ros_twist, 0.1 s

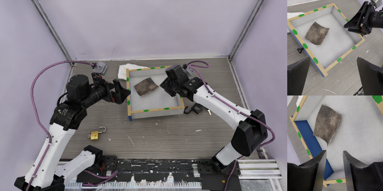R 348 -40 203, 69 21 -70, -38 -72 -58, 34. L 242 159 343, 75 -58 -31, -51 -81 28, 90. Camera -167 8 939, 53 7 -85, 4 -100 -5

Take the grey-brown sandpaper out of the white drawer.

right_twist: {linear: {x: 0.004, y: 0.089, z: -0.061}, angular: {x: 0.15, y: 0.25, z: -0.24}}
right_gripper: {position: 0.034}
left_twist: {linear: {x: 0.000, y: 0.000, z: 0.000}, angular: {x: 0.00, y: 0.00, z: 0.00}}
left_gripper: {position: 0.090}
